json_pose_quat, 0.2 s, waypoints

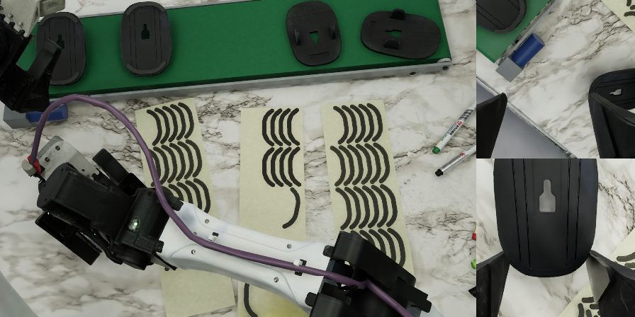R 243 291 51, 42 59 -69, 81 -59 -2, 79. L 397 386 175, 31 -22 -92, -63 -78 -2, 87. Camera 4 0 852, 38 10 -92, 4 -99 -9
{"right": {"position": [0.243, 0.291, 0.051], "rotation": [0.184, -0.822, -0.414, -0.346], "gripper": 0.079}, "left": {"position": [0.397, 0.386, 0.175], "rotation": [0.056, 0.925, -0.327, 0.186], "gripper": 0.087}}

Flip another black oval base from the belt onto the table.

{"right": {"position": [0.239, 0.291, 0.038], "rotation": [0.175, -0.817, -0.430, -0.343], "gripper": 0.061}, "left": {"position": [0.382, 0.396, 0.162], "rotation": [0.064, 0.924, -0.354, 0.131]}}
